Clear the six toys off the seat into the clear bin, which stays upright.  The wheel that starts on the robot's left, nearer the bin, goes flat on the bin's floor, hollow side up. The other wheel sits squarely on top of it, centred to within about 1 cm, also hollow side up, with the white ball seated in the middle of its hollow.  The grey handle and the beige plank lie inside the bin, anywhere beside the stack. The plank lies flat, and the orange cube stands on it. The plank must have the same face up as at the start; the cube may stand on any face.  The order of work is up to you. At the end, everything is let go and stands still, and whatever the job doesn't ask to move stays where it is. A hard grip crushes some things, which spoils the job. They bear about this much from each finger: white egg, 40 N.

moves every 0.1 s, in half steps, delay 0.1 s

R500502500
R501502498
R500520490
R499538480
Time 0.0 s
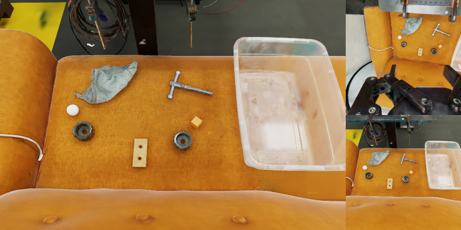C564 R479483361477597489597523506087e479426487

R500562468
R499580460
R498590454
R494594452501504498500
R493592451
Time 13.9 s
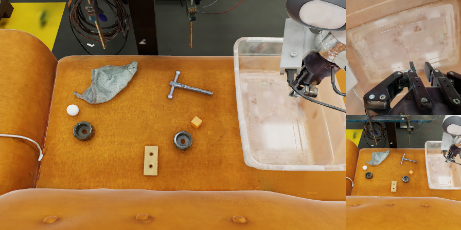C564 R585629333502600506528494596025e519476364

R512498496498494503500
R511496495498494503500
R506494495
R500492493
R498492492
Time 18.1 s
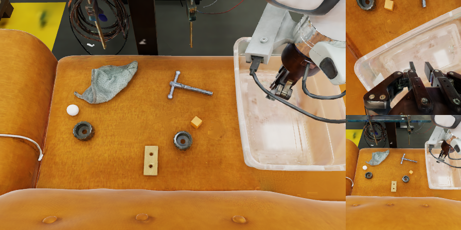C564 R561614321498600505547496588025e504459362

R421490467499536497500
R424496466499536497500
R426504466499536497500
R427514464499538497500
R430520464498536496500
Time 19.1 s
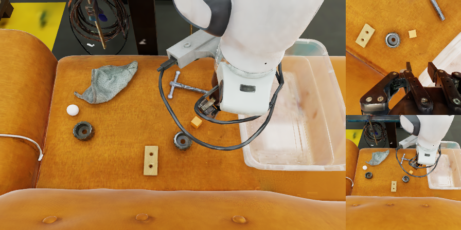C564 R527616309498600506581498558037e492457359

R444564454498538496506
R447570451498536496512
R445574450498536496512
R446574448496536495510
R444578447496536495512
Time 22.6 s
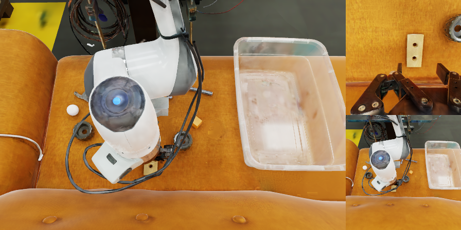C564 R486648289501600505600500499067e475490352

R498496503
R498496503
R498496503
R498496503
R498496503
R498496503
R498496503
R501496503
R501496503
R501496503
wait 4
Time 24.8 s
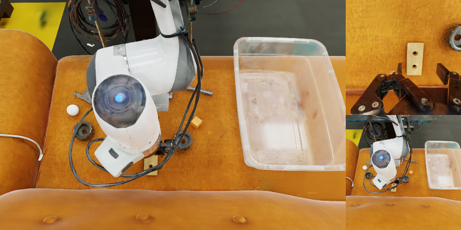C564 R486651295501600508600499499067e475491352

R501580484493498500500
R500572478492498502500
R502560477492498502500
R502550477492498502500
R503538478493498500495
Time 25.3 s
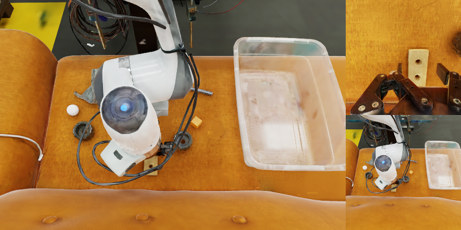C564 R486661296501600508600499499067e475500353

R503530478493498500495
R504524481494498501492
R504522483
R505520486494498501491
R504522488
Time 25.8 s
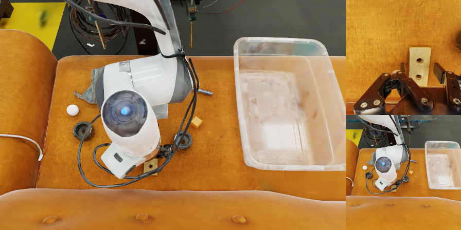C564 R485663295501600507600499499057e475503353

R504520491494500501492
R503516492
R500510493497500501492
R496504495
R496498495500500500476
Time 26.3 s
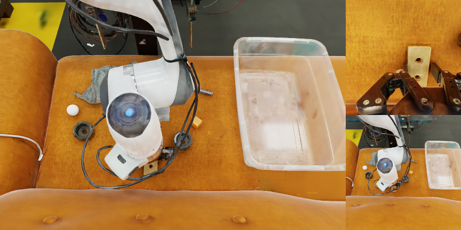C564 R486666294501600505600499500046e476506354

R496496499500500500480
R499496502502500501483
R499498504502500501485
R501494506502500501485
R501492506502500501485
R501468506
R503442507
R527406517503492499490
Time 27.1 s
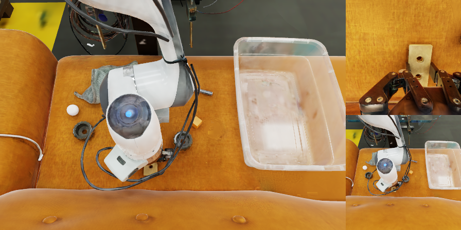C564 R486665293501600504600500500039e477505354

R553378529503484499490
R582360547503472499490
R568388550503476499490
R575386560503470499490
R581386566504464498490
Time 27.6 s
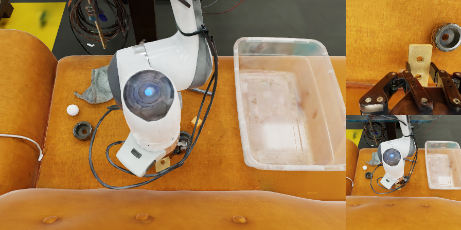C564 R497650293501600504599499510039e481489352

R593376569504456498490
R605366570504452498490e543360525
R575392557503464499490
R574392559503462499490
R577392561503458499490
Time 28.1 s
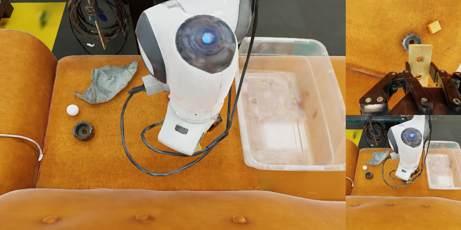C564 R514633300501600504594498533039e489472354

R591386566503450499490
R592386564503450499490
R588392563502452501490
R575406560503456502490
R568420557502460504490
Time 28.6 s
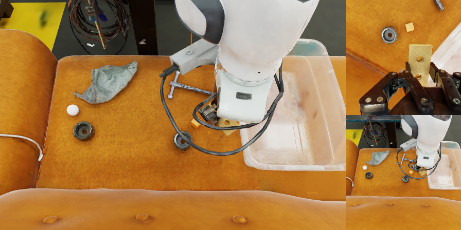C564 R533617308503600504582496557039e495459359

R562432551502462504490
R566456548502462504490
R569474548501464503490
R570490546501464503490
R572506543501464503490
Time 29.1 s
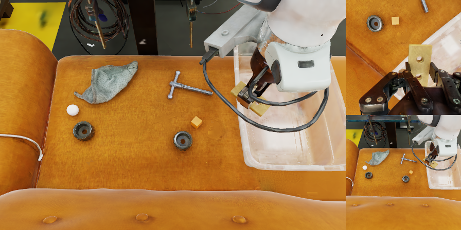C564 R548610316502600505568495574039e500453363

R573518539501466503490
R575530532501466503490
R575540528501468503490
R578548525502468501490
R577550522500468500490
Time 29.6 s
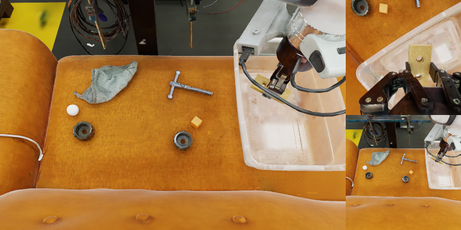C564 R563614324502600505552495585039e508457364

R580552519500470500490
R576550516499470502490
R572546516499474502490
R555534509499480502490
R547528506499482502490
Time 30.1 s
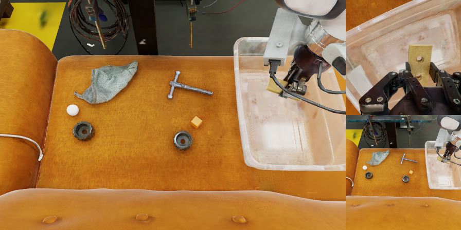C564 R576623330502600506537494593039e516467364

R538524502499484502490
R534520500499486502490
R527514499499490502490
R523512499499492502490
R520510499499492502490
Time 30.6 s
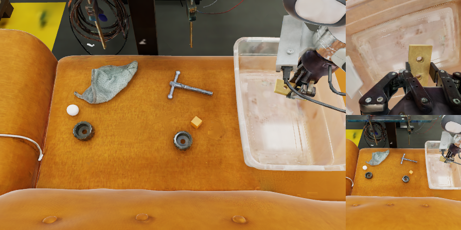C564 R583627332502600506531494595039e520472365

R519508501501492503490
R519508501501492503490
R514504500499492502490
R514504500499494502490
R513504499499494502490
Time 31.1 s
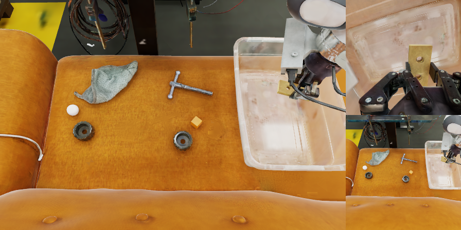C564 R586629333502600506528494596039e521475365

R511502498499494502490
R509500497498494503490
R505498496
R502498497
R501498496
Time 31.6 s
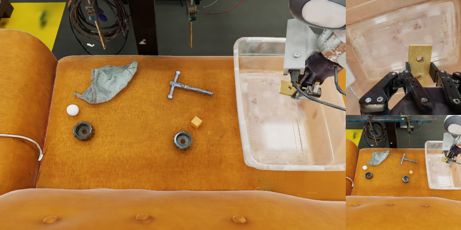C564 R587630333502600505527494596039e522476366

R499498494
R501498496
hold
hold
hold
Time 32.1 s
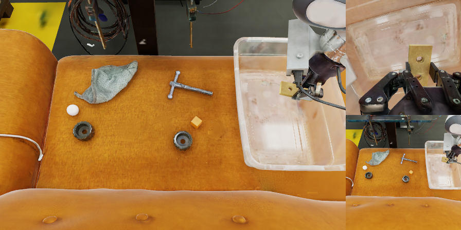C564 R587629332500600504524496597039e522476366

hold
hold
hold
hold
hold
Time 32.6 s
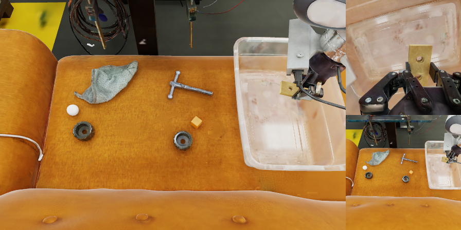C564 R587630332500600505525496597039e522477366

R500518500
R498538499
R500566500
R501588498
R502602497
R505604493
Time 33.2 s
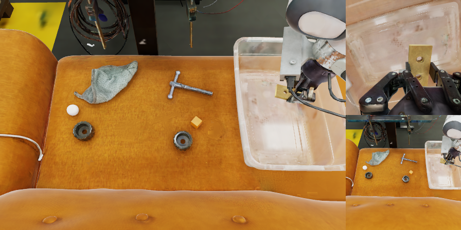C564 R586637334500600506526494596039e522483365

R508600489
R511590488497496498490
R512580486495494497490
R512566486494494498490
R512554486496492499490
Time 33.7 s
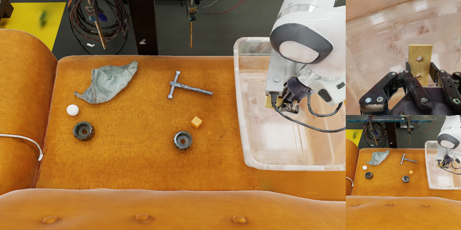C564 R586653334500600507529493596039e523498366

R511540488496492499490
R508530489496492499490
R506520492497492501490
R505512493497492501490
R503508495497492501490
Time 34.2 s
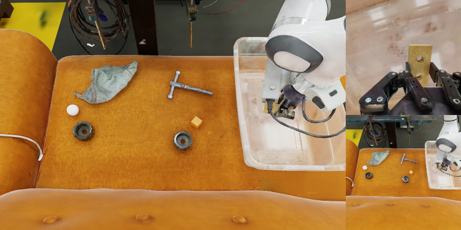C564 R587659333501600506528494596039e523506368

R504504498497492501490e520500514
R503504499499492502490e521498515
R503504499499494502490
R504502498497494501519
R502500497497496501519
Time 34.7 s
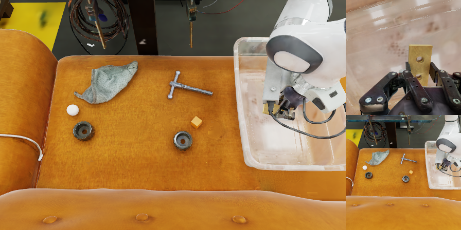C564 R587660333500600506526494596039e524507369

R499500497498498499519
R498500496499500497510
R497498498
R497496501
R499476504
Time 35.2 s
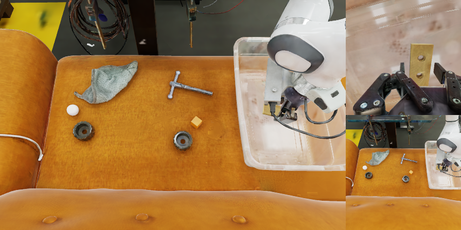C564 R587660332500600505525496597058e526506370

R498454506
R491412506502506501500
R483376507503510502500
R453348504503516502500
R425334506504520505500
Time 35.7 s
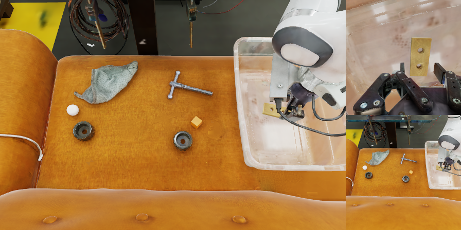C564 R589652330502600503526496597058e526498369

R425372514504516505500e473342483
R410374518505518503500
R403372520505520503500
R394374519505524503500
R388372515503524502500
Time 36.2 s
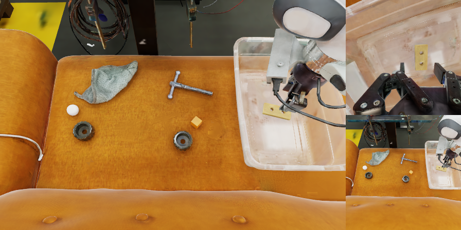C564 R577630327501600504534496594058e520475365

R388390515503522502500
R391410517503520502500
R400426518503520502500
R404448516502518501492
R406462513502518501492
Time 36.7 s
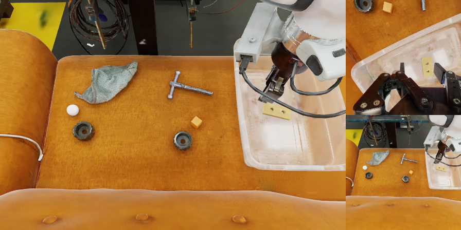C564 R558615324500600505545496589058e510457365

R408474509500518500494
R411494506501518498500
R413510506501516498500
R419520505501516498500
R433540505501514498492
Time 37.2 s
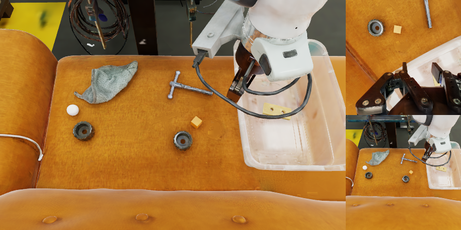C564 R540615323500600505554496584050e502453364

R446558504501512498492
R456572504501512498494
R466586503502512497500
R475590497502512497500
R483588493501512496500
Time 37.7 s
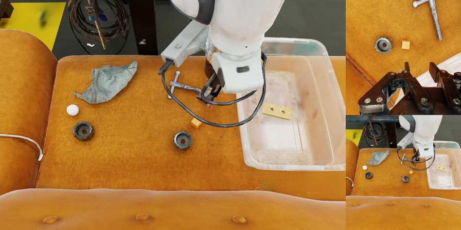C564 R527625323499600505560497580042e499459360

R493572493499510497500
R500562493499508497500
R503552495499508497500
R505546493499508497500
R505536496499508497500
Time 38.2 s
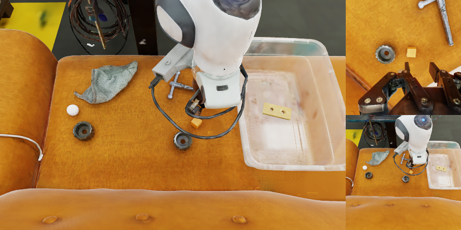C564 R522636322499600505563497577042e499469357

R507532497499506497500
R508528498501506496500
R507528500502506497500
R507528500502506497500
R509522501502506497500
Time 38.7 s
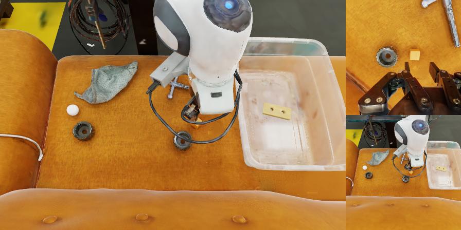C564 R521640321499600505564497576042e499474356

R510522502502506497500
R510520502501506498500
R512516504
R512514504
R512510504
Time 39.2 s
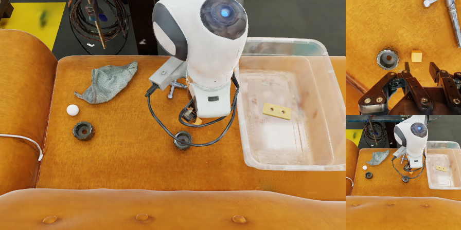C564 R520643321499600505565497576042e498476355

R514508505
R514508505
R513508506
R513506506
R512504504
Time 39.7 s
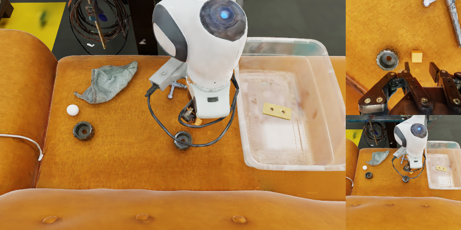C564 R520644321499600505566497575042e498477355

R510502502
R504500501
hold
hold
hold
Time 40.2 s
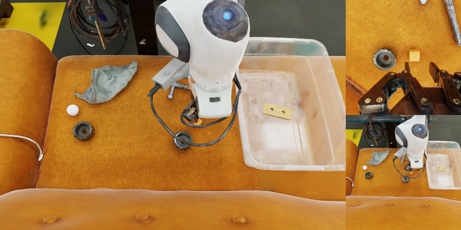C564 R522644322500600505567496574042e498478355

hold
hold
R496510502
R495522507
R497546508501498498500
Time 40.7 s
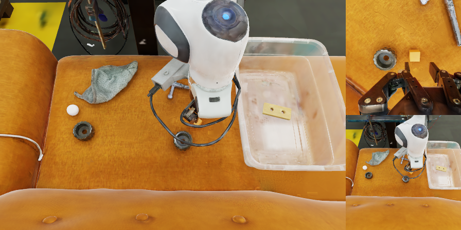C564 R521644322500600505567496574042e498478355

R497566508
R499574502498496499500
R499578497
R499568494
R498558492
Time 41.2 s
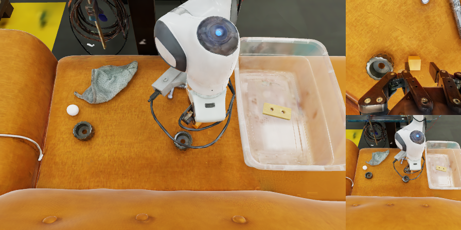C564 R521654324500600506567495574042e498487354

R500542490
R500530490
R500520490
R498512492
R499508494499496502495
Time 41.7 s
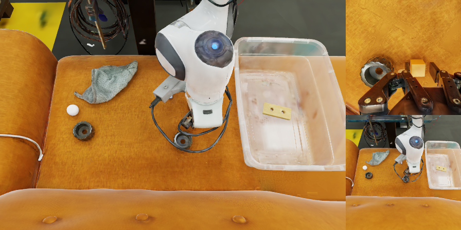C564 R521661323501600506567495574042e498494355

R498504496499494502495
R497504498500494500492
R497504501
R497504501500496500495
hold
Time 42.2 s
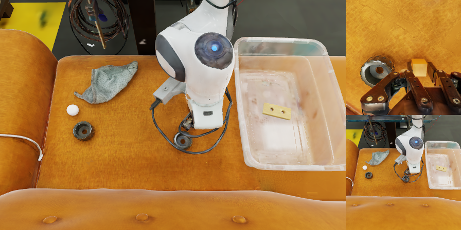C564 R521661323501600505566495575034e498495355

R497502501500500500478
R500500500500500500480
R500500500500500500483
R500500500500500500486
R500494500500502500486
